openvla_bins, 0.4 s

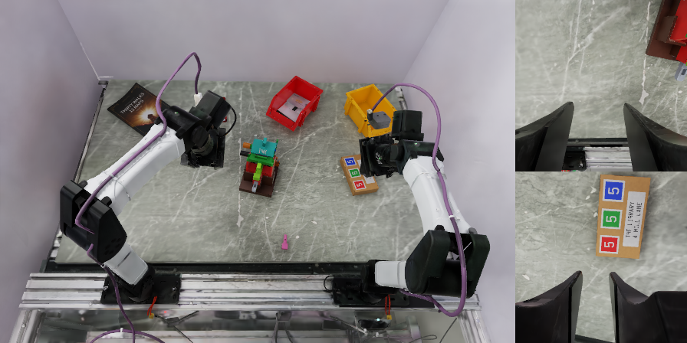R 309 -10 956, -18 -4 98, 96 -21 17, 31. L -140 -22 908, -3 9 100, 100 7 2, 55. Camera 953, 3 -52 -85

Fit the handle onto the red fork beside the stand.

128 128 128 128 128 128 87 94 147 125 130 122 119 156
